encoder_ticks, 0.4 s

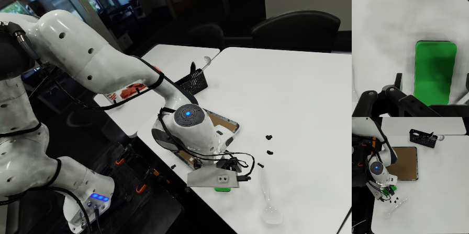R joints -21 34 -18 -131 37 160 -107, 361 -348 34, 1 1 -100, -57 82 1, 88. Camera 218 -623 642, 29 71 -64, 65 -64 -41
1807,2439,1841,559,2466,3866,835,88

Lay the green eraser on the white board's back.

1807,2475,1861,571,2481,3895,850,48
